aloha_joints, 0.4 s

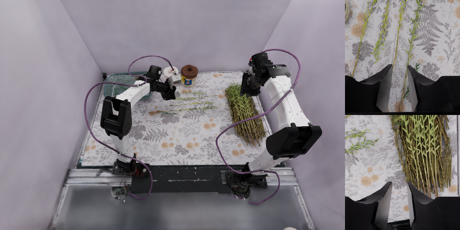R joints 7 97 103 -66 6 12, 379 -268 233, 50 -6 -86, -12 -99 0, 25. L joints -14 106 83 -29 42 41, 416 102 137, 28 -75 -59, -94 -35 0, 25. Camera -145 41 850, 51 7 -86, 9 -100 -3
[-0.248, 1.857, 1.441, -0.507, 0.727, 0.712, 0.28, 0.119, 1.697, 1.793, -1.160, 0.102, 0.216, 0.28]

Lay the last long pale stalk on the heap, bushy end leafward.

[-0.256, 2.013, 1.309, -0.351, 0.855, 0.902, 0.28, 0.128, 1.693, 1.772, -1.136, 0.129, 0.236, 0.28]
